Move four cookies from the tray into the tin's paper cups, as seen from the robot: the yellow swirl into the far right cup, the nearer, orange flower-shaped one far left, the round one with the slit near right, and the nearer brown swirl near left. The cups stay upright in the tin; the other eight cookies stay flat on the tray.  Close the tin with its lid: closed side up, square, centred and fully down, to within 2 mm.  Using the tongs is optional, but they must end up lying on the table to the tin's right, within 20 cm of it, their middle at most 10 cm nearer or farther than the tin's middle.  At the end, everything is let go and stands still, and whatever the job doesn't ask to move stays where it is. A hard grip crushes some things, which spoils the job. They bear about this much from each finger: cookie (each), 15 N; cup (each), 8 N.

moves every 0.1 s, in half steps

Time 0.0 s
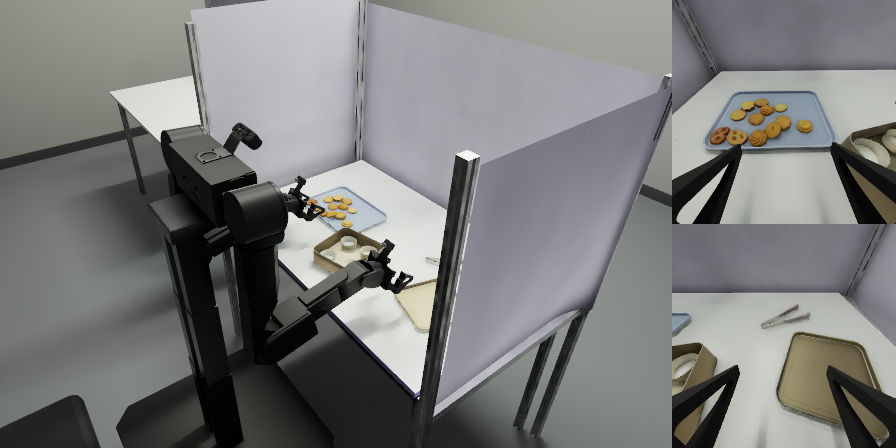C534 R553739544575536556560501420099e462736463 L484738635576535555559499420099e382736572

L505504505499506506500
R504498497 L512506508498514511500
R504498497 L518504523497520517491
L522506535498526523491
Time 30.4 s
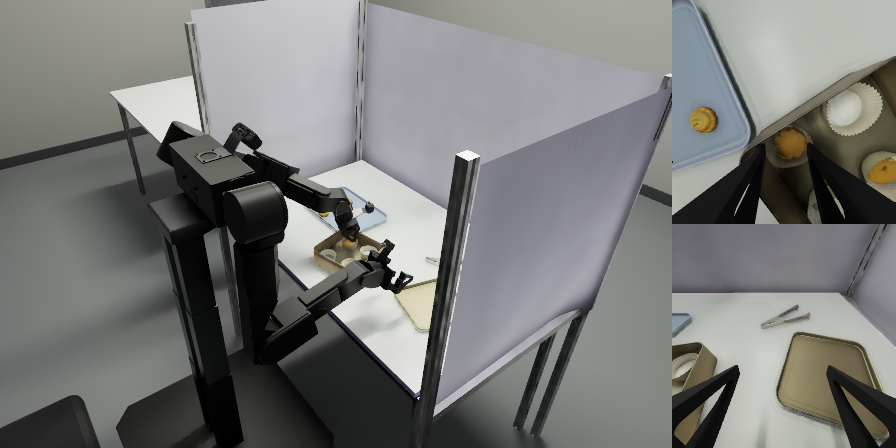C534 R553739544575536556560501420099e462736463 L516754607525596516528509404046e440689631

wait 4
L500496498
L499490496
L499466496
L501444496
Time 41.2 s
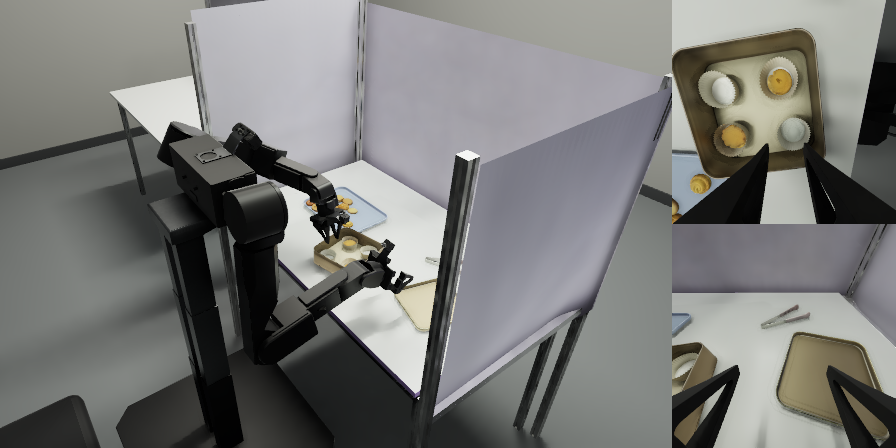C534 R553739544575536556560501420099e462736463 L500744588519596479425500434038e428680641

L499516492
L499518496
L500512498
L500508502
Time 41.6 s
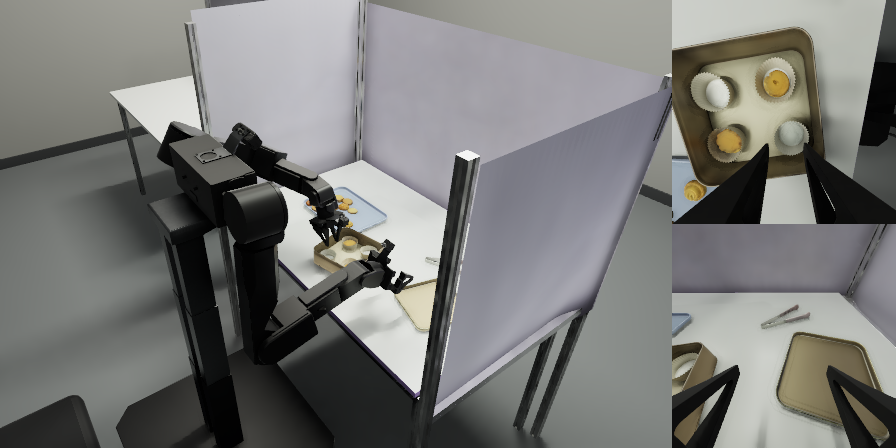C534 R553739544575536556560501420099e462736463 L499746586519596479425500434038e429681641

L500504502
L500504502
L500504502
L500504500
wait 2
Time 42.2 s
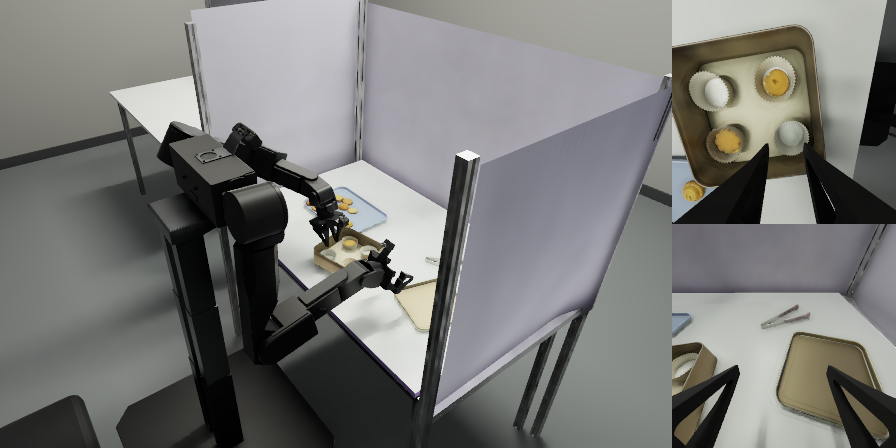C534 R553739544575536556560501420099e462736463 L499746587519596479425500434038e428681641

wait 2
L502494502
L502488502
L501478516500494500500
L499470529500488500500
L497474553500480498500
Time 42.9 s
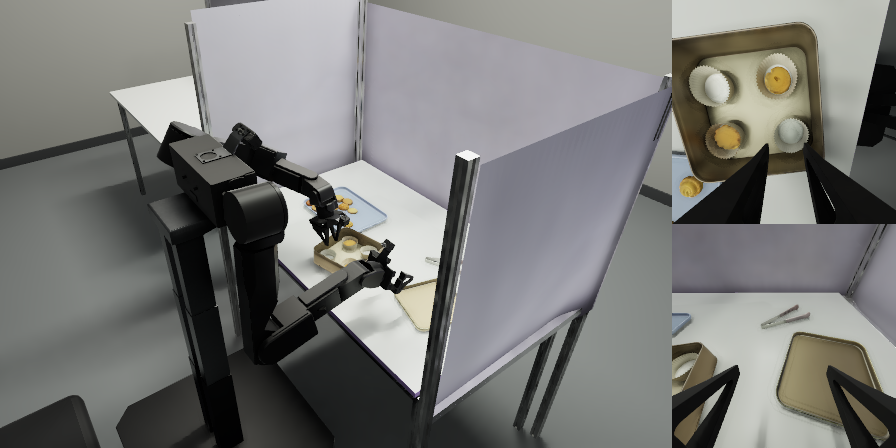C534 R553739544575536556560501420099e462736463 L499745589518596479428498430038e427681641

L495480578501474496500
L494488574502476498500
L493492568500476498512
L494496574500472498512
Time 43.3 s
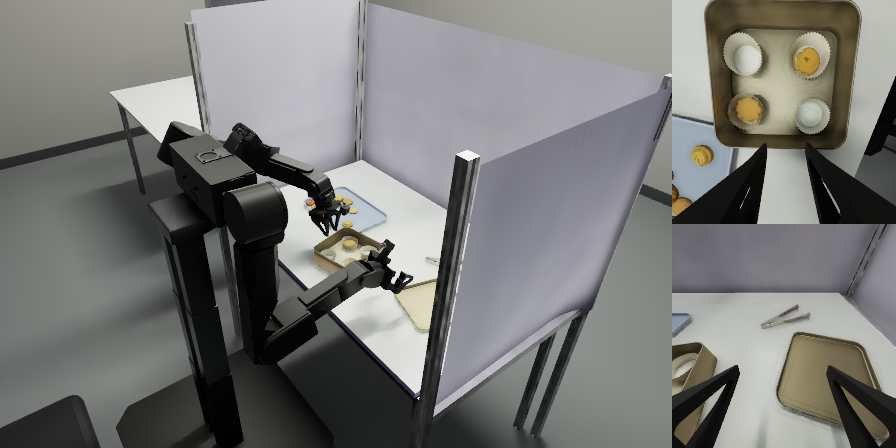C534 R553739544575536556560501420099e462736463 L498744601523596483440500420045e420679644

L490502583500470500508
L486506584500470502500
L489506579500470500500
L489502579500472500500e460504505
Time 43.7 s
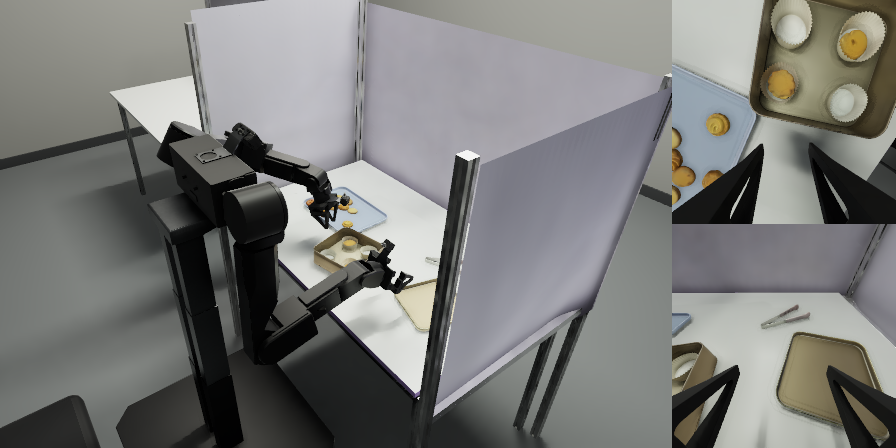C534 R553739544575536556560501420099e462736463 L497745615526596488456501410050e414678646

L486504582498470502500e462506504
L488506583498468500500
L488504581500470500500
L488502583502470500500
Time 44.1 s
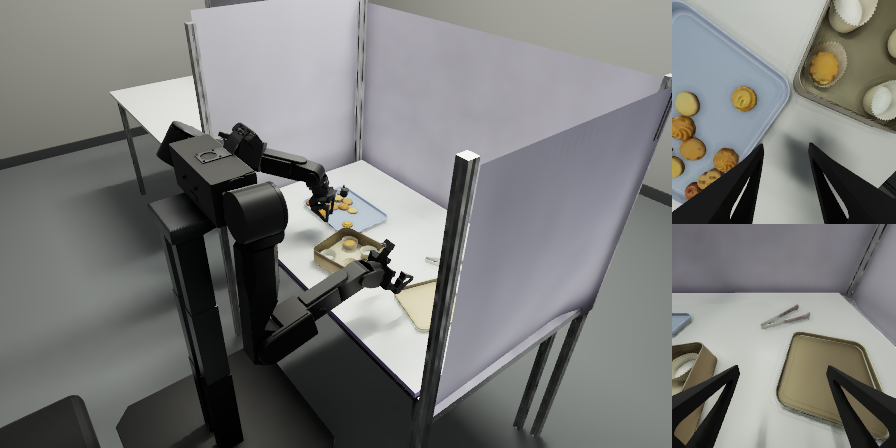C534 R553739544575536556560501420099e462736463 L495747629527596493474500403050e409678647

L486504584500470500500
L485504580500472500500
L484504586500470500500
L485502580500472500500
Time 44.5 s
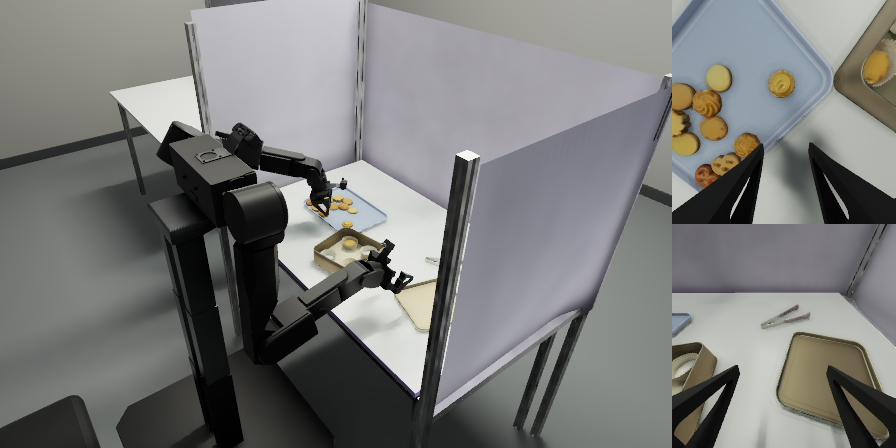C534 R553739544575536556560501420099e462736463 L494749642528596497491500400050e407678647

L486502573500474500500
L487500555500480500500
L489502544500484500500
L490504538500486500500
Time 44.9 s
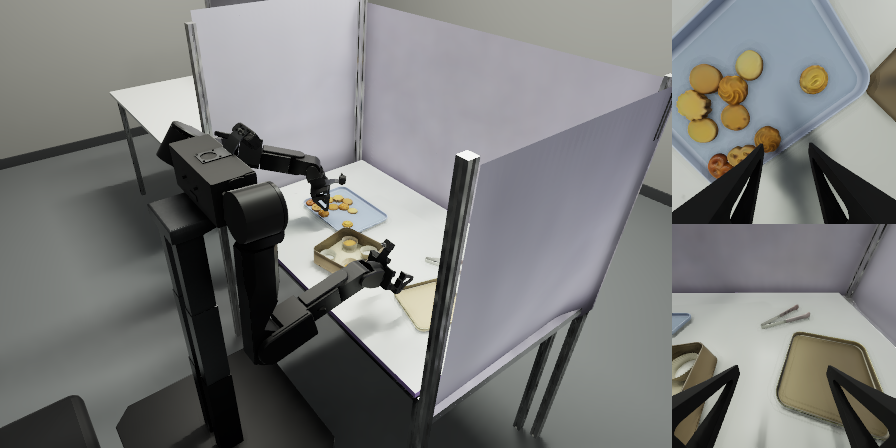C534 R553739544575536556560501420099e462736463 L493750651527596501503500400050e406678647

L490506536500488500500e491510497
L493504528500490500500e493510497
L494504525500490498500
L499500520500492498500
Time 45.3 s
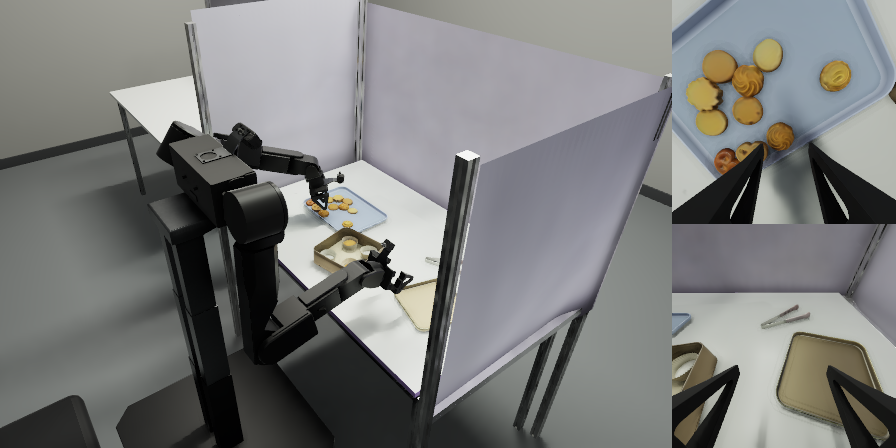C534 R553739544575536556560501420099e462736463 L491752656527596503509500400050e405679647

L500496514
L502502510
L503506508
L501508506
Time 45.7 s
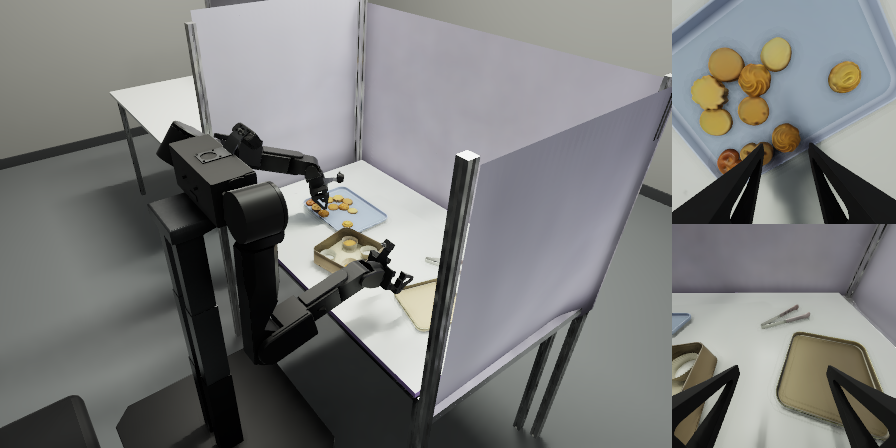C534 R553739544575536556560501420099e462736463 L491753658527596503511500401050e405679647

L501504504
L500498502
L502496502
L502496500
L502496500
L502496500
L502496500
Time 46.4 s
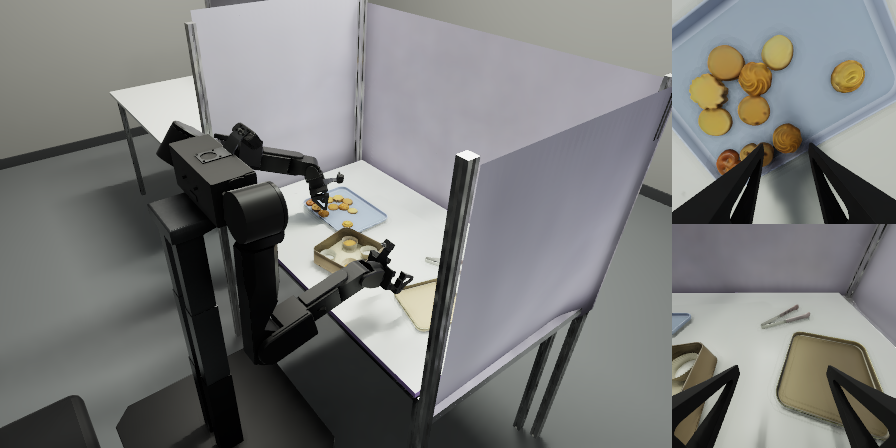C534 R553739544575536556560501420099e462736463 L491754658527596503511500401050e405680647

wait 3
L500504500
L500510498
L499516496
L500514498
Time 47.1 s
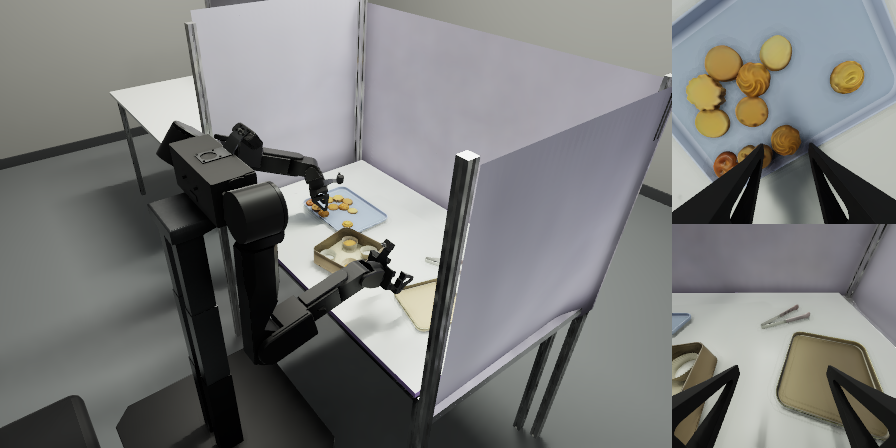C534 R553739544575536556560501420099e462736463 L491755657528596503511500401050e405680646

L500516500
L500516502
L498520498
L498522498
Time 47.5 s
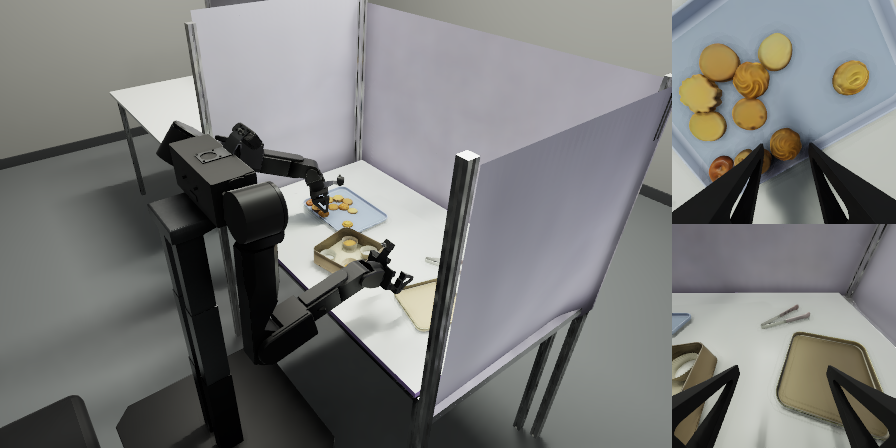C534 R553739544575536556560501420099e462736463 L492757657529596503511500401050e406681646

L498522498
L498522498
L496520499
L494520499
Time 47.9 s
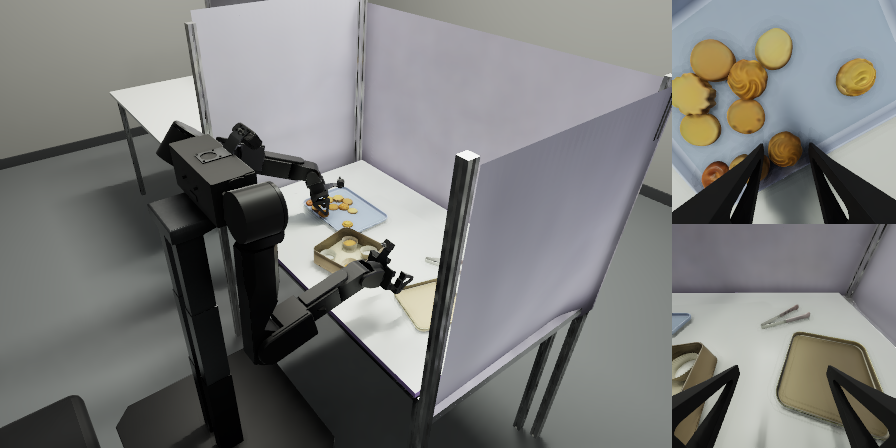C534 R553739544575536556560501420099e462736463 L492759657529596503511500401050e407682645

L494522499
L496524499
L496520499
L496514499
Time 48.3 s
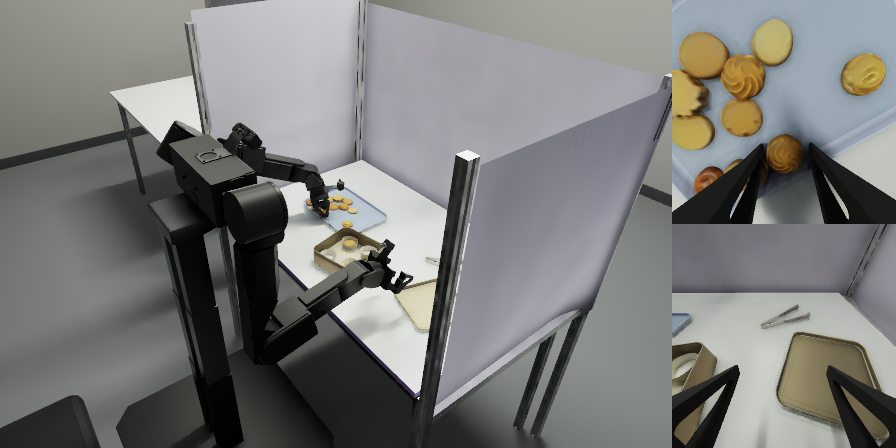C534 R553739544575536556560501420099e462736463 L492761657529596503511499401050e408683645

L494510501
L496508501
L496508499
L496508499
L498506498
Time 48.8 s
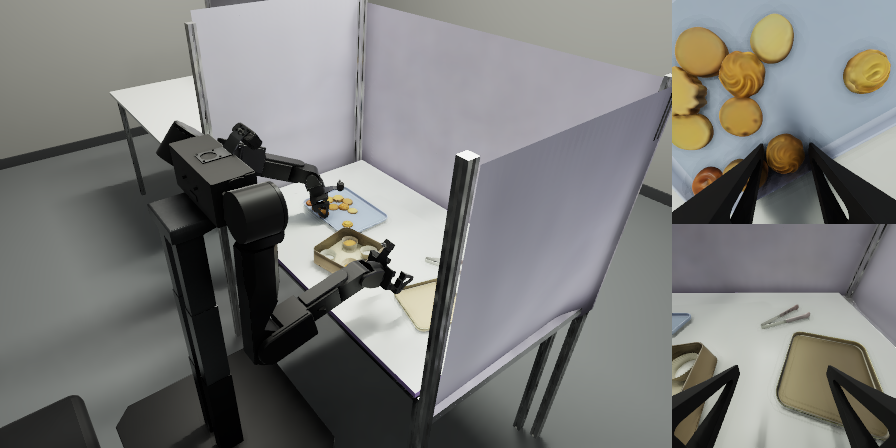C534 R553739544575536556560501420099e462736463 L491762657528596503511500401050e408683645

hold
hold
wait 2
L500500500500498500495
L500500500500498500495
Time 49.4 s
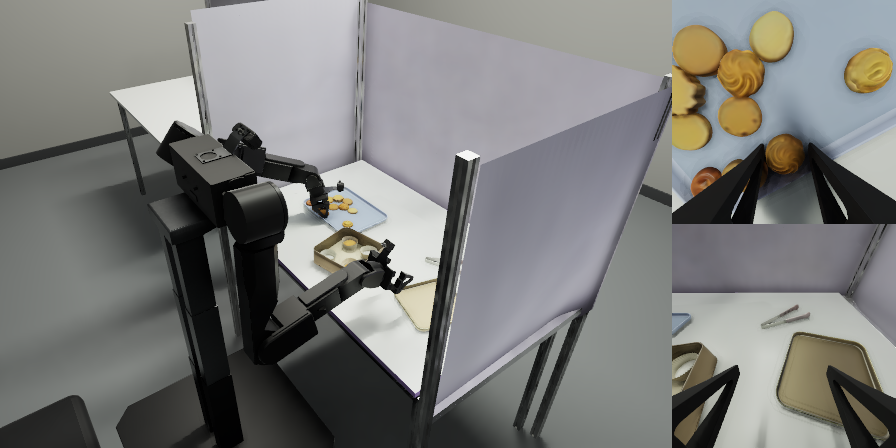C534 R553739544575536556560501420099e462736463 L491762657528596503511500401047e408683645

L500500500500500500495
hold
hold
hold
L498500500500500500495
